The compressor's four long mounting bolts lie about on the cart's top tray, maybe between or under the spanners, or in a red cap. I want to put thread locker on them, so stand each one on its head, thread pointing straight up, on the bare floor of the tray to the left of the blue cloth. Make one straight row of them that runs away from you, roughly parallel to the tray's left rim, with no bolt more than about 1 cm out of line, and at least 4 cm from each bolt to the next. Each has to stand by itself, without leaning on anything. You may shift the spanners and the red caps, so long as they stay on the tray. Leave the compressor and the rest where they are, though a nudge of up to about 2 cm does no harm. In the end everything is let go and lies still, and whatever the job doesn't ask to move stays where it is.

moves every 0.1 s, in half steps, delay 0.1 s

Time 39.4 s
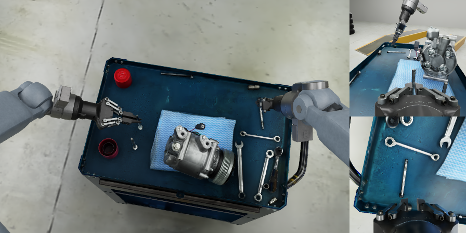C571 R567779357477589538403483482018e610655262 L479771339593536491491497400007e380680288

R513512501498506499500 L500510498504504501500e494518493
R511510501498506499500 L498506500
R511510501498506499500 L498506500502502501500
R506508500 L500506500
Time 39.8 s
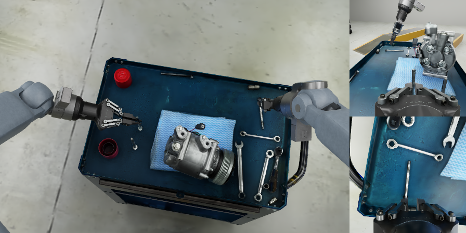C571 R569781357480590538402484487018e610655263 L478773338592537490489499401007e380682287

R506508500500504498500 L500504500
R504508501498504499500e488494511 L502506500
R502510500498504499500e486494512 L502506500
R507508502 L502506500e497514497
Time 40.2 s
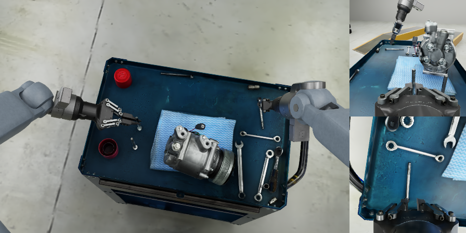C571 R569783357481591537402484489018e608656265 L478774339592538489489499401007e380682287

R509508502499504496500 L502506500e497514495
R507510502497506497500 L500506500
R504512501 L500506498
R506510500498504499500 L500504500
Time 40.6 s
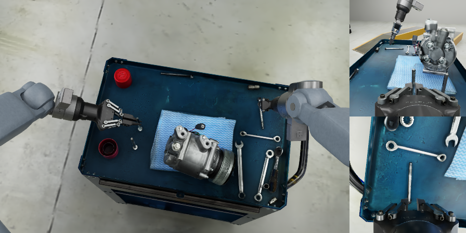C571 R570785357484592537401486492018e607656266 L479775339592538489489499401007e380684287

R506508500 L502504500
R502504501
hold
hold
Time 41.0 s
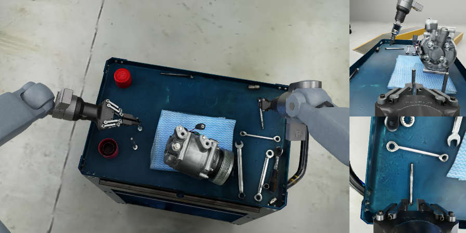C571 R571786358485592536401486494018e607657267 L479775339592537489489499401007e380684287

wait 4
R500512498 L500502498500500500528
R500524494 L498502499500500500528
R500520494 L500498500500500500520
R500514500 L500496502500500500505
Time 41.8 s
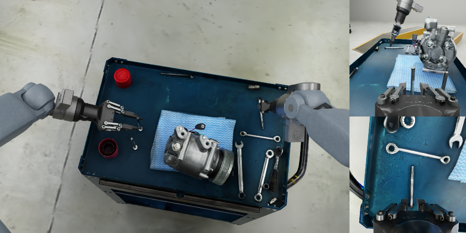C571 R571789357485592536401486494018e606658268 L479776338592538489489499401033e380684287

R500512506
R500512506 L490490502
R500510506 L480486503
R498506507 L479488505
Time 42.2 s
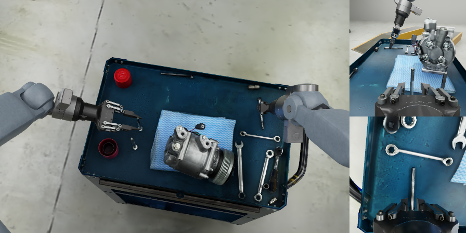C571 R571791357485592536401486494018e606659269 L477774338592538489488499401033e380684287

R499504502500502500482 L481486505504500501500
R500506500500502500482 L481480505508502500500
R500504500500500500490 L488484503506502500500
R500504498500500500494 L496482501511504501500
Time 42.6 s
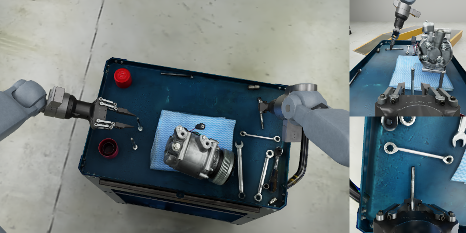C571 R570791358485592537401486495007e605660269 L473772339592538489488503401033e377682284

R500504498500500500494 L500472500517506504500
R500504498500500500494 L500474502515504502500
R501492498 L504474501515504500500e482502480
R501480498 L504476499517506502500e481504476
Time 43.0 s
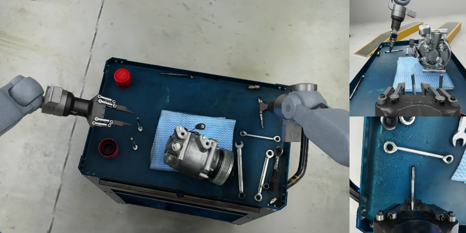C571 R570791358485592536401486494007e606660269 L473767339590542490483514402033e375679281

R500472498 L504474501515504502500
R495468503500500502494 L506476500515506502500
R490470502500502506494 L509472504517506502500
R491470504501502506494 L509474504517506502500
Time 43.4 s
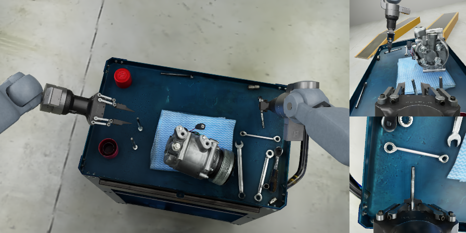C571 R569786358484592536401485495007e606657268 L474763340589545492479524405033e372679278

R486474503501502506494 L511474501517506502500e487504483
R478476504500502508494 L513474503517506502500e487506483
R479476505500502506494 L513476503515504500500
R477476506500502506494 L515482502515504502500
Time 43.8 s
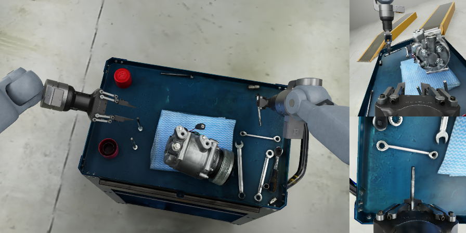C571 R566783358480591536402480497007e607656267 L476759340588548494475535410033e371678275

R475478506500502508494 L516480504517506504500
R474480505500502508494 L519478503517506502500
R476480504500502506494 L520482505517506502500
R474480505500502506494 L520484505517506502500
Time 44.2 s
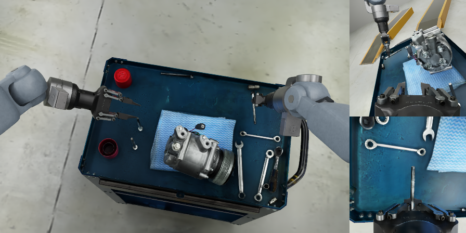C571 R561779358476590535403475499007e607655266 L479756341586551496470545416033e370678275

R475482506501502506494 L520482505517506502500e497506497
R474482505502502508494 L524486504517506502500e497508497
R472480505500502508494e491486504 L524490504517504502500
R475480506500502506494e489486505 L523494500515504502500
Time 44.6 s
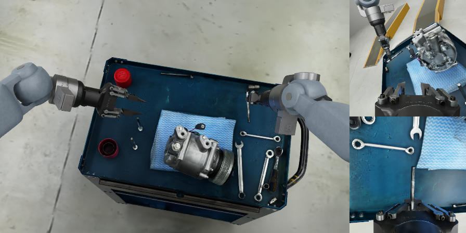C571 R556777359472589535405470501007e607655266 L483753343585553500466555424033e370678275

R477482508501502506494 L523492502515506502500
R477482506500504508494 L524490506517506502500
R474484505500502506494 L526490506517506502500
R474484505500502506494 L526494504515506502500
